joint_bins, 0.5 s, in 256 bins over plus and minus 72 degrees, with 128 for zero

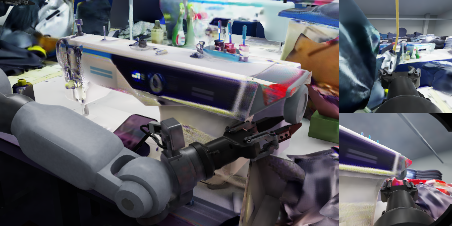R joints 131 -48 -76 27 4 34 -49, 351 -935 126, 80 -55 24, -58 -80 14, 48. L joints 38 -47 -4 -112 -59 33 -33, 655 205 226, 95 -14 -28, -15 -99 0, 90. Camera -294 -1108 419, 76 51 -40, 56 -83 0

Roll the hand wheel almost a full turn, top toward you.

129 131 128 121 127 130 131 128 128 128 128 128 128 128 128 255
